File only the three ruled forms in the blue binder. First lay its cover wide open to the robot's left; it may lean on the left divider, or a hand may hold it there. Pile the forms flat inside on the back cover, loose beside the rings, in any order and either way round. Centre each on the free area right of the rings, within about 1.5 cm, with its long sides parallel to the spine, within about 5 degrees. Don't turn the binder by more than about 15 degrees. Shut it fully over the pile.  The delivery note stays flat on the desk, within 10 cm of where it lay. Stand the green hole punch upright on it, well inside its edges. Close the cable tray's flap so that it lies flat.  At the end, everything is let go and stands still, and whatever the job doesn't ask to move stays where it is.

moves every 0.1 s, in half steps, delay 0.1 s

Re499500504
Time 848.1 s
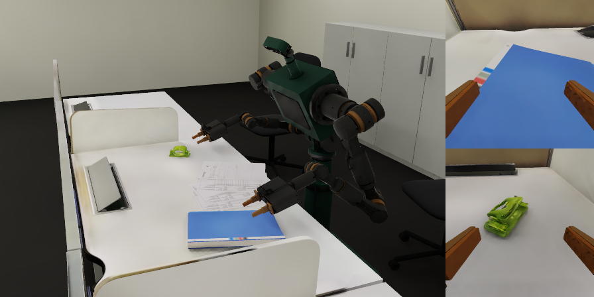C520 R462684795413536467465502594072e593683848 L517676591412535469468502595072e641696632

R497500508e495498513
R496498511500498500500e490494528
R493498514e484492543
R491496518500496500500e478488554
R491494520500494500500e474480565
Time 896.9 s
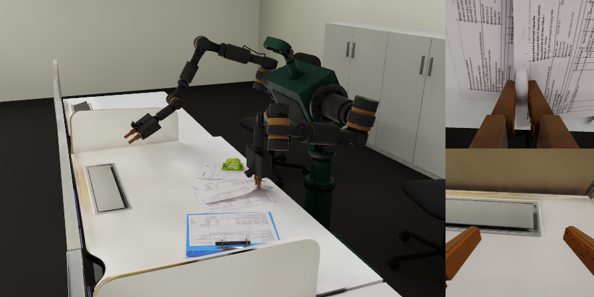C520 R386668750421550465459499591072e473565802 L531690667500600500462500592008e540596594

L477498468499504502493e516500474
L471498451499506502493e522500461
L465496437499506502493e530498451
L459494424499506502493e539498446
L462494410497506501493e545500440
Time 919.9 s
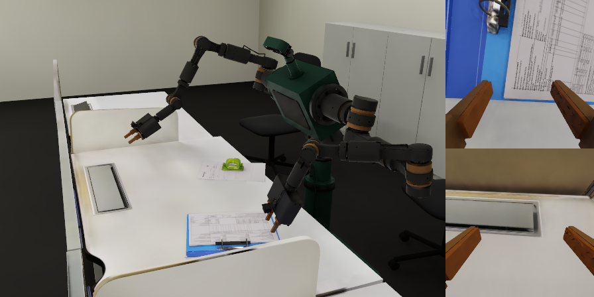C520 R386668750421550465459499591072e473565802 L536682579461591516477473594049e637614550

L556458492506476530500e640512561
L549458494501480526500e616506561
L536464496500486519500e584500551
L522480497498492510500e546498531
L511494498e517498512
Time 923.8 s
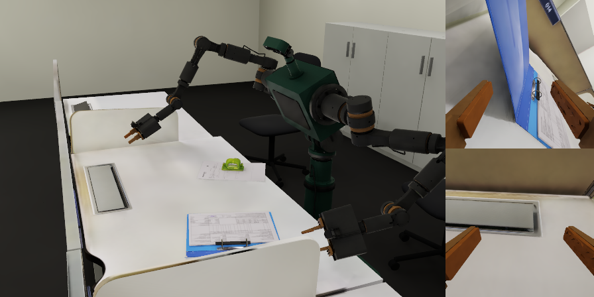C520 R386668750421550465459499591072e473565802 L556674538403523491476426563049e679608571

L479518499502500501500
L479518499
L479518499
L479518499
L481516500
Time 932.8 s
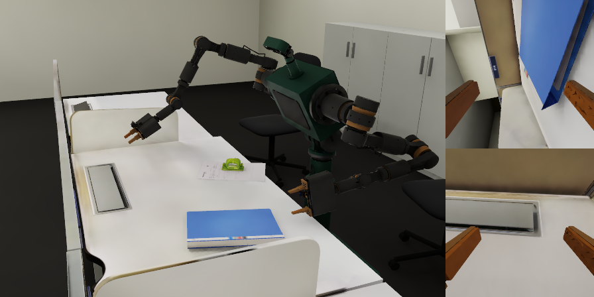C520 R386668750421550465459499591072e473565802 L555676606406517472519598495072e692654661

hold
hold
hold
hold
hold
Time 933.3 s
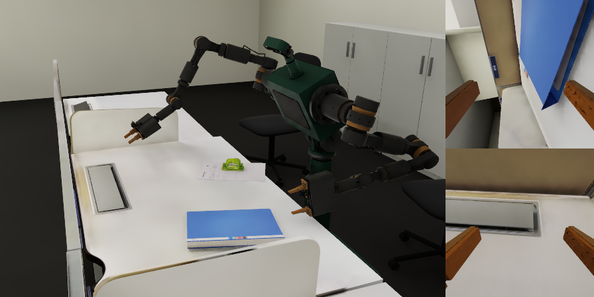C520 R386668750421550465459499591072e473565802 L555676606406517472519598495072e692654661

hold
hold
hold
hold
hold
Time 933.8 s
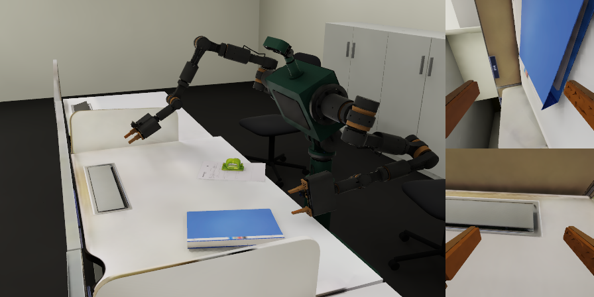C520 R386668750421550465459499591072e473565802 L555676606406517472519598495072e692654661

hold
hold
hold
hold
hold
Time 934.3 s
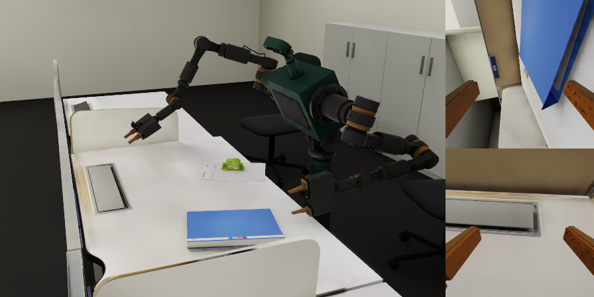C520 R386668750421550465459499591072e473565802 L555676606406517472519598495072e692654661

done
